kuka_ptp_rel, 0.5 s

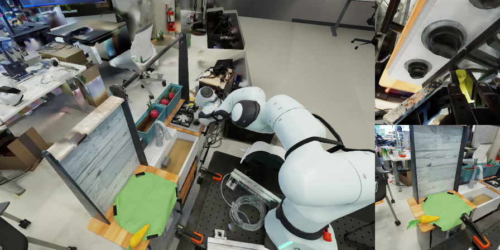R joints -59 92 21 -42 -59 164 42, 587 -638 65, 33 -48 -81, 82 58 -1, 13. Camera 218 343 911, 30 -66 -69, -91 -41 0

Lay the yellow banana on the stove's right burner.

PTP_REL {A1 0.35, A2 0.16, A3 -1.09, A4 -0.18, A5 0.64, A6 0.66, A7 0.28}
GRIP(0.4)
